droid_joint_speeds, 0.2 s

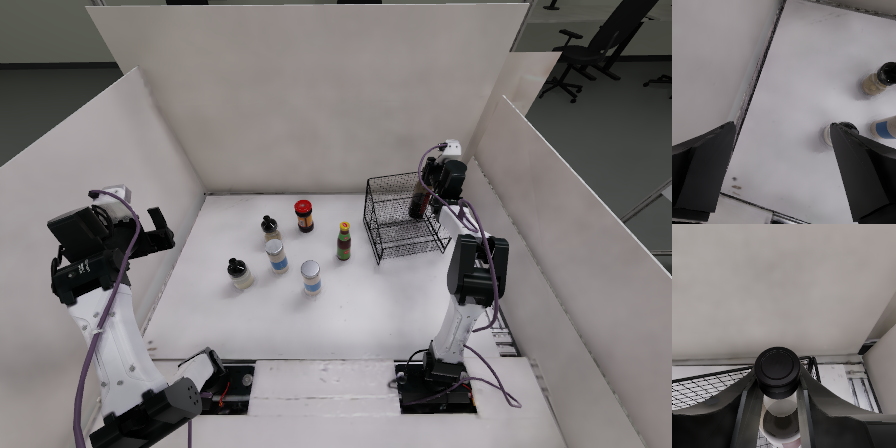R joints -8 111 87 24 -8 0, 597 -363 270, 100 -1 -6, -1 -100 0, 28. L joints 33 59 80 -49 15 8, 258 426 338, 86 24 -46, 27 -96 0, 92. Camera -126 -36 850, 63 0 -77, -1 -100 -1

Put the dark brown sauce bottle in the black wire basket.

[0.00, 0.03, -0.09, 0.12, 0.00, -0.01, 1.00, 0.00, 0.00, 0.00, 0.00, 0.00, 0.00, 0.00]
